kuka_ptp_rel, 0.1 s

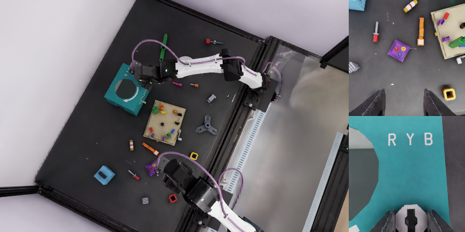R joints 29 131 118 -45 17 24, 523 -79 125, 58 -2 -81, -1 -100 2, 25. L joints -15 62 84 -82 -4 -7, 217 255 290, 49 -7 -87, -13 -99 0, 31. Camera 192 275 1369, 9 -20 -98, -90 -43 0

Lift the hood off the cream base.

R: PTP_REL {A1 -0.02, A2 -0.02, A3 -0.19, A4 0.17, A5 -0.01, A6 0.00}
R: GRIP(0.0)
L: GRIP(30.2)
